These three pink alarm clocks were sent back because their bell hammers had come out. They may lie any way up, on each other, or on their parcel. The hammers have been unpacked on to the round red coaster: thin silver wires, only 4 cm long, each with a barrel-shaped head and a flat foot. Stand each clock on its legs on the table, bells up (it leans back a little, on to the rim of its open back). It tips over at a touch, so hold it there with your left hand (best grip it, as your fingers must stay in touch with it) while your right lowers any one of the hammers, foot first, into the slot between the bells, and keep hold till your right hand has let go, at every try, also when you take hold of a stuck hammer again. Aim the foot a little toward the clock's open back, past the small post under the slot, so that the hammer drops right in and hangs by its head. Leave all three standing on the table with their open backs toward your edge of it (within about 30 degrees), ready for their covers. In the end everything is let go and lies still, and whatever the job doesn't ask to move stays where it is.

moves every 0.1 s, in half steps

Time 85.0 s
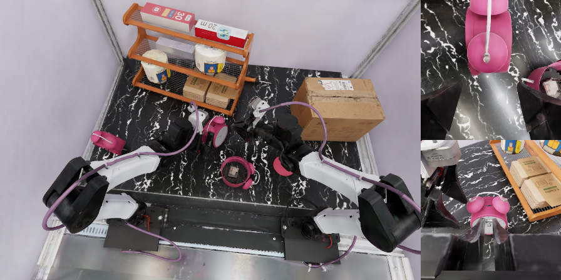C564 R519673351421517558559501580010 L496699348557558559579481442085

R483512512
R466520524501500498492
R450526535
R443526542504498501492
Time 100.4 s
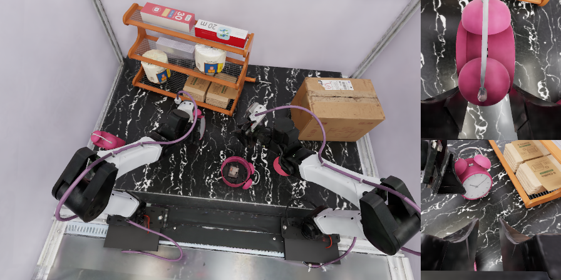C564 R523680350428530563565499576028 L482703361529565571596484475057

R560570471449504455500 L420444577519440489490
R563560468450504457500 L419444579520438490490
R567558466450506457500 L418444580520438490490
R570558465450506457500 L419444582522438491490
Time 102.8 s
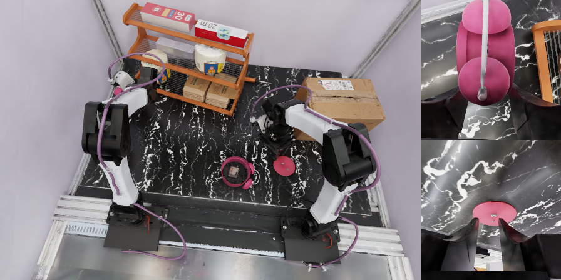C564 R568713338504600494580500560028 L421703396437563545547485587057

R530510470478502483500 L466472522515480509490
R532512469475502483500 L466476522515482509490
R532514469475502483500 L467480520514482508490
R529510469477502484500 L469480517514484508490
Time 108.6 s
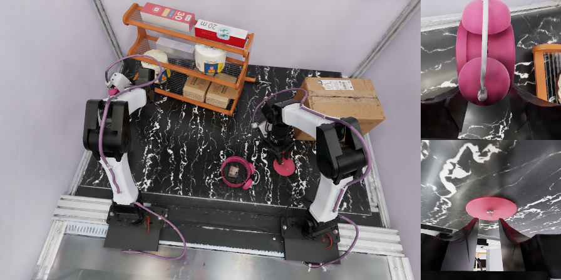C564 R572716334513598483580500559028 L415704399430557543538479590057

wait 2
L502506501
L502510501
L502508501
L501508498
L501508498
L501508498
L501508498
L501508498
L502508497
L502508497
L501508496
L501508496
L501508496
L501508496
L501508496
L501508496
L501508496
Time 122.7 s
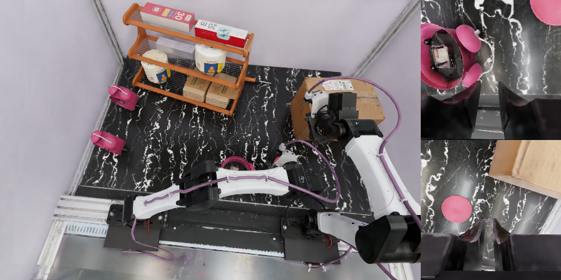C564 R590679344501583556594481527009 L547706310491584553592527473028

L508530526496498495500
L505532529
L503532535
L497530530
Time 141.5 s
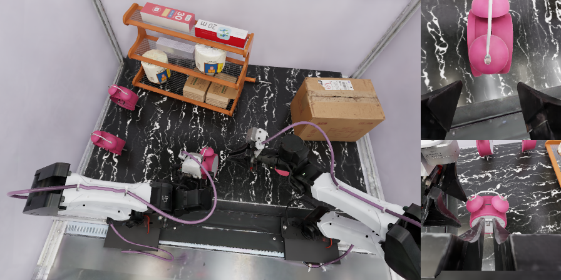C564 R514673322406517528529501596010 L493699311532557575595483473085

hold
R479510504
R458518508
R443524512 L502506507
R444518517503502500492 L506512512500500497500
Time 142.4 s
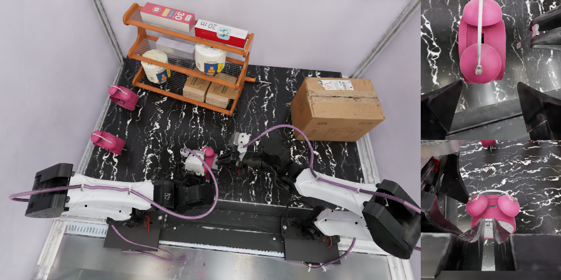C564 R505682321406523526527503596010 L496699314534556575594480473085

R488462519508502509492 L496530515
R488464516507502508492 L496526512
R489468514507500508492 L495526514
R490472513506500505492 L492530514
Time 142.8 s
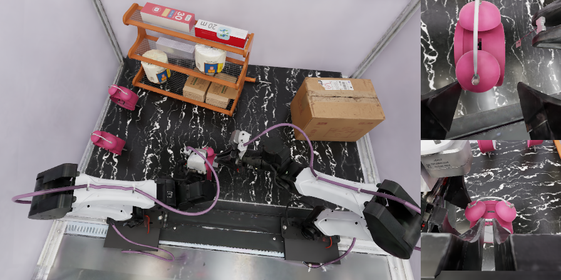C564 R504679323406519527528501596010 L497701316534556575594480472085

R494484508 L492530517
R499496504 L491528511
L491522505
R502504501 L489520501
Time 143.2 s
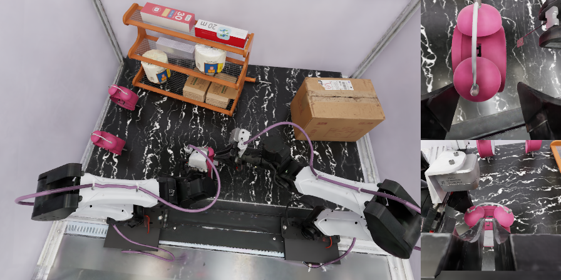C564 R503677324405518527528500596010 L498702318535556575594480472085

R501504498 L486520502
L484520501
L482520501
L484518501
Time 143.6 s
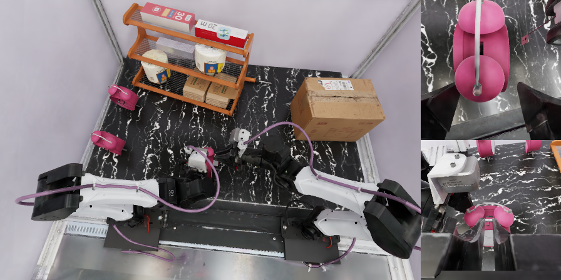C564 R503677324405518527528500596010 L497703318534557575594480472085

L492510501
L497504500
hold
hold
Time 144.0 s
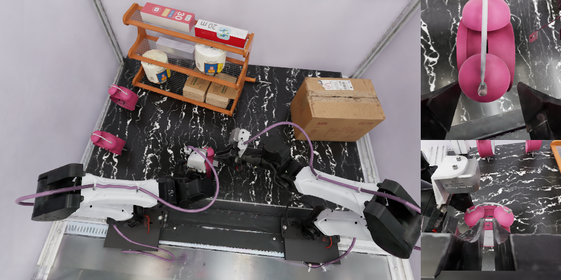C564 R503677324405518527528500596010 L496704318533557575594481472085

hold
hold
L500500500501500498460
L500500500500500500460
L500500500500500500460
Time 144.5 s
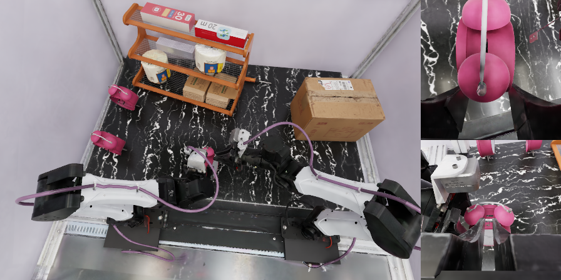C564 R504678324406518527528500596010 L496705318534557575594481472057

L499498502500500500460
L499498502500498500460
L500498500500498500460
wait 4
R496502502502502501492
R490506503502504504492
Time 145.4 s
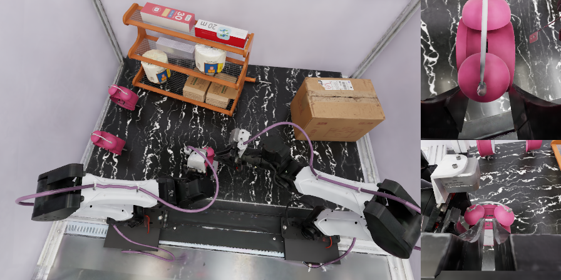C564 R504678324406518528528500596010 L496705318534557575594481472057

R486510505504506505492
R482512504504506505492
R483514502504506505492
R486514502504506505492
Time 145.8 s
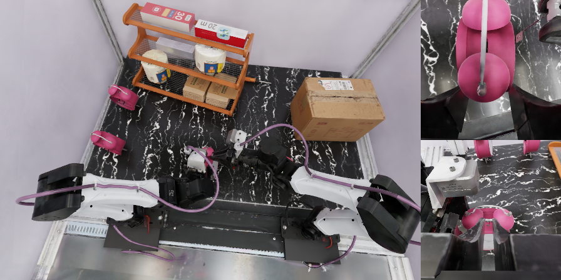C564 R501679325406517530530498595010 L496705318533557575594481473057

R486516505504506505492
R488520503502506504492
R490520503502506504492
R490520500499504504492
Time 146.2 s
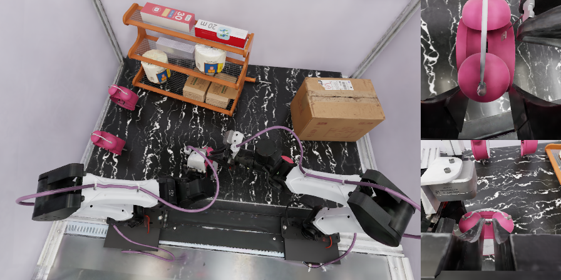C564 R499680326406515532532496595010 L496705318533557575594481473057

R490518500
R490520500
R492516497
R495510496
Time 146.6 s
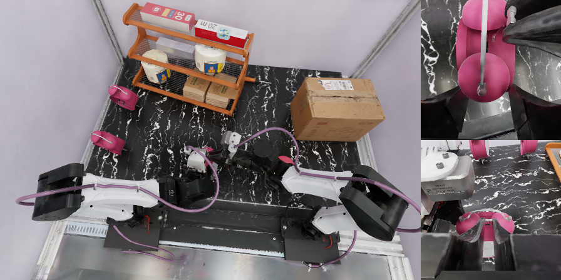C564 R498682326407515532532496595010 L496705318533557575594481473057

R496504495
R499504494
R499506494
R499506494
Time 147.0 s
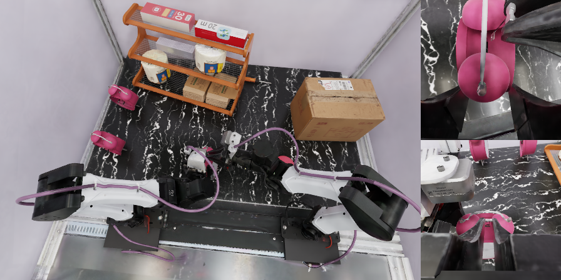C564 R497682326406514533532496595010 L496705318533557575594481473057

R499508494
R501510496
R502508497
R501504498
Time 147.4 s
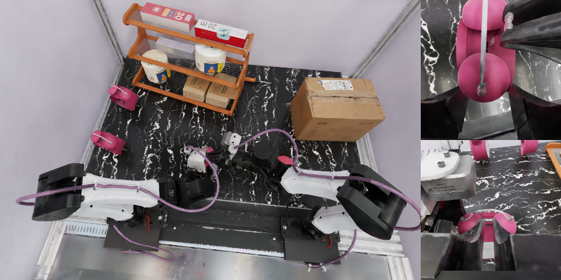C564 R497683326406514533533498594010 L496705318533557575594481473057

hold
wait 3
R500508500
R498512499
R498514499
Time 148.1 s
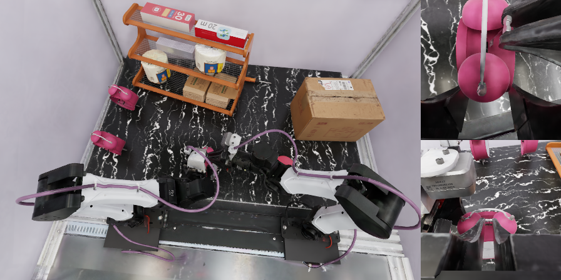C564 R497684326407514533533498594010 L496705318533557575594481473057

R500514500
R502514501
R503516500
R503516500
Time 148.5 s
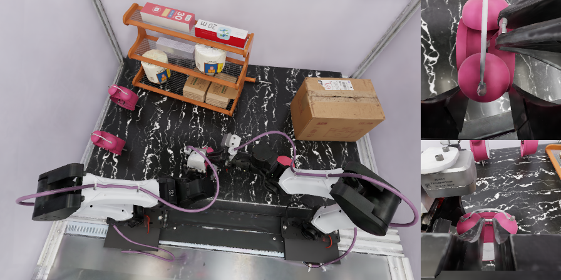C564 R497684326406512533533497594010 L496705318533557575594481473057

R503516500
R503518500
R503516500
R503516500
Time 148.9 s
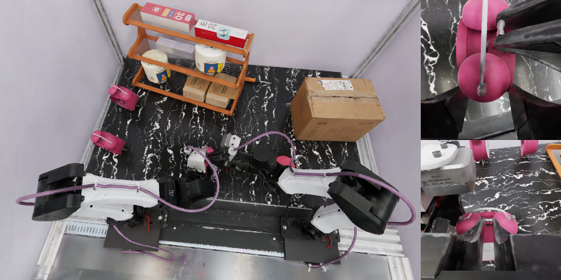C564 R497685326406512533533497594010 L496705318533557575594481473057

R503514500
R501514498
R501512498
R500512500
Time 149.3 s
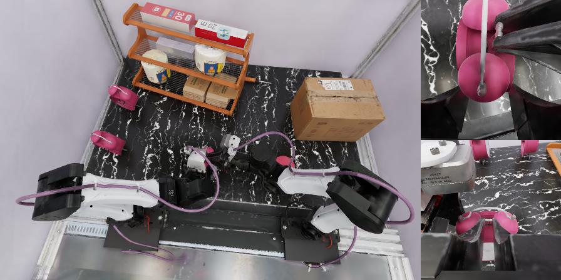C564 R496685326406512533533497594010 L496705318533557575594481473057

R500512500
R500512500
R499512502
R499512502
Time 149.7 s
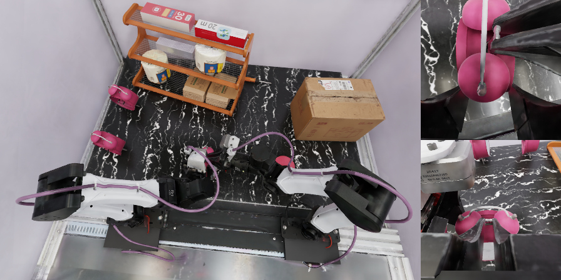C564 R496686326406513533533497595010 L496705318533557575594481473057

R496514502
R494514501
R496512499
R497506500
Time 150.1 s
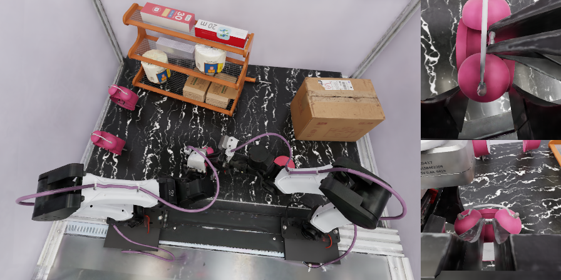C564 R495688326406514532532498595010 L496705318533557575595481473057

hold
hold
hold
R502500501501502498514
R502500501501502498508
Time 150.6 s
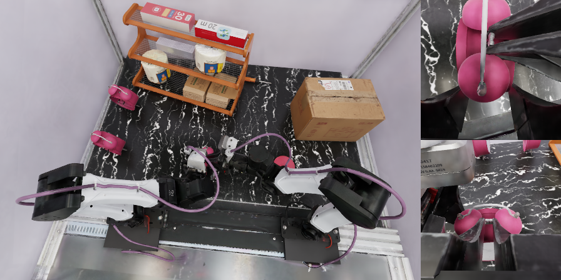C564 R495689326406514533533498594012 L496705318533557575595482473057

R500500500501502498507
hold
hold
hold
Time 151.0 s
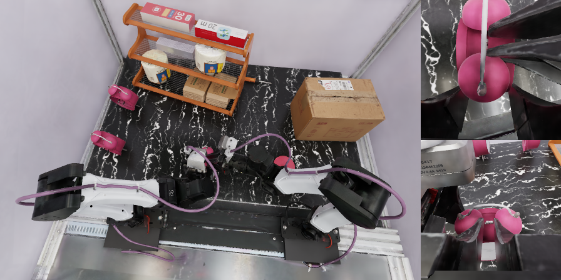C564 R495689326407514533533498594013 L496705318532557575595482473057

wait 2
R512492497
R526484492
R541474486
R549464482
R546466483
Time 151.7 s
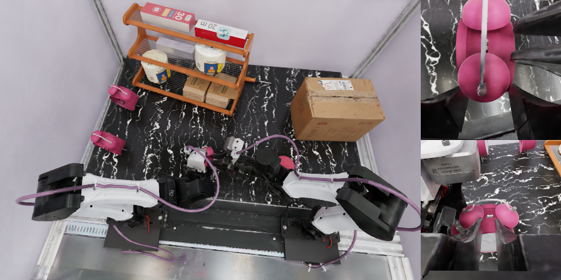C564 R500684324407513535535496594016 L496705318532557575595482473057

R542474485
R529494485497494498500
R515506487495492496500
R507512491495492496500
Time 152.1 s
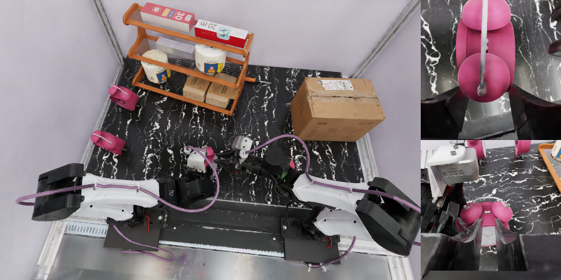C564 R504681323408512536536496593016 L496705318532557575595482473057

R505510491495492496500
R503506492497494498500
R502504494498494499500
R501500496
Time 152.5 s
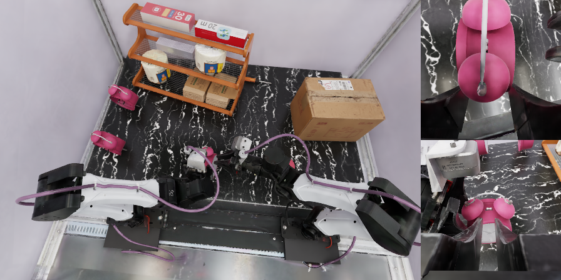C564 R505682322407514534534497594016 L496705318532557575595482473057

R501498496
hold
hold
hold
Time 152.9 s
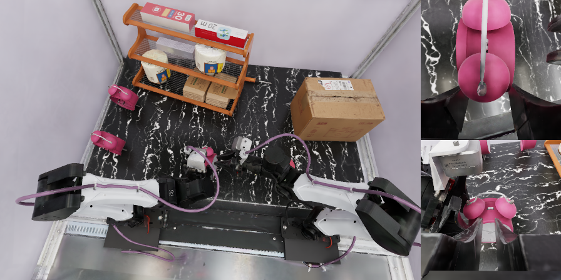C564 R505682322407514533533497594016 L496705318532557575595482473057

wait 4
L500484500
L499468502
L486450512501492498490
L476436522501484498490
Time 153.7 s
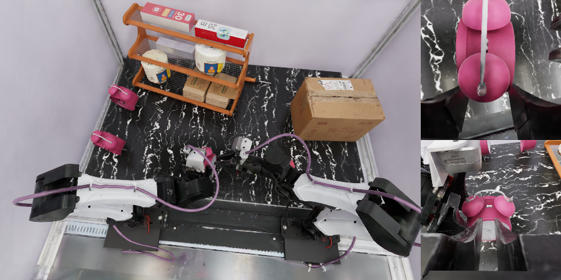C564 R505682322407514533533497594016 L494703318531559575595484474057

R516490499 L457442543504468495490
R532482494500502500500 L440456558504456495490
R545478507495508496500 L424474565504448498490
R545482517492514491500 L416480566506446499490
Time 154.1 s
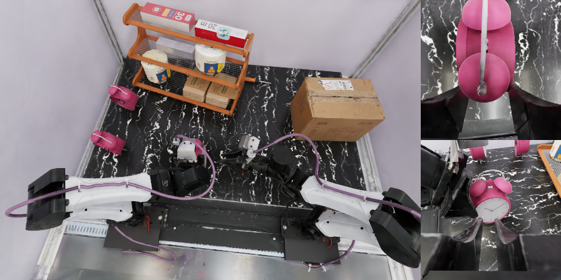C564 R510677323408512536536496593016 L486700324517561577598484491057

R532502517487512487500 L438474554510456497490
R520512520485512486500 L442468556512456494490
R511504529487512487500 L440466562514454495490
R505490529493510492500 L450466555514460495490
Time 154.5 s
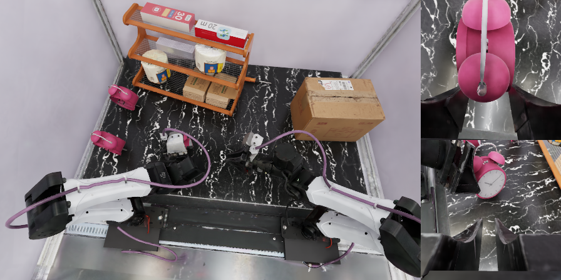C564 R514680324410520539540500592016 L476700331501562578598484512057

R502482527498508496500 L441466560515456497490
R498486519500506497500 L438470561514454498490
R496486515 L448470554514460498490
R496482515 L439472559513456500490
